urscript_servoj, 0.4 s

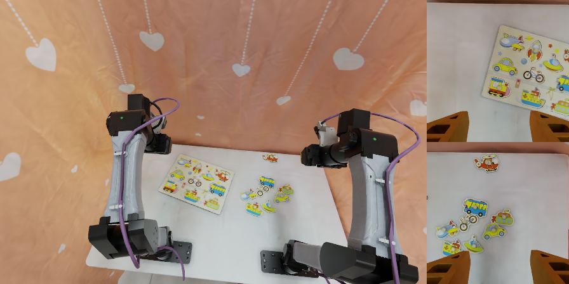R joints -10 76 95 -82 -6 -11, 274 -261 292, 45 2 -89, 3 -100 -1, 44. L joints 13 78 93 -82 6 11, 276 274 276, 41 -3 -91, 1 -100 3, 45. Camera -109 62 811, 63 3 -78, 9 -100 3
servoj([-0.1767, 1.3347, 1.6529, -1.4377, -0.1022, -0.1848]) # right
rq_move(133) # right
servoj([0.2249, 1.3613, 1.6205, -1.4295, 0.1121, 0.1841]) # left
rq_move(132) # left

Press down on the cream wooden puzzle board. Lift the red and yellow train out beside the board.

servoj([0.0578, 1.3173, 1.4775, -1.3389, -0.0112, -0.0106]) # right
rq_move(255) # right
servoj([0.1875, 1.3401, 1.3780, -1.3033, 0.0551, 0.1219]) # left
rq_move(162) # left
